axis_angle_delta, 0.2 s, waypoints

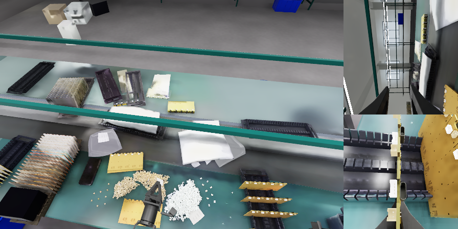R 247 -475 78, 17 76 -63, 98 -9 16, 2. L 414 123 195, 97 -25 -1, 0 1 -100, 26. Base. Camera 158 60 965, 66 0 -76, 0 -100 0

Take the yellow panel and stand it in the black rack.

right position: -1.3 0.0 -0.4; rotation: -0.29 0.79 0.55 1.6; gripper: 0.0
left rotation: 0.63 -0.62 -0.46 0.1; gripper: 2.7
base: 0.0 0.0 0.0
